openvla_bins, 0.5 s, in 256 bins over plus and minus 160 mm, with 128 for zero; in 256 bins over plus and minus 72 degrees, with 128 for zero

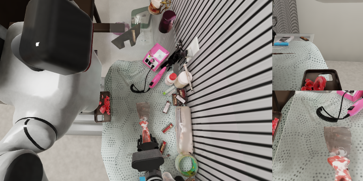R 45 213 682, -7 -40 91, 99 -12 2, 38. L -206 33 737, 12 98 16, -99 12 -1, 2. Camera 759, 0 -21 -98

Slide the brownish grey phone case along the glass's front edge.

128 131 144 128 128 128 0 170 128 129 128 128 128 0
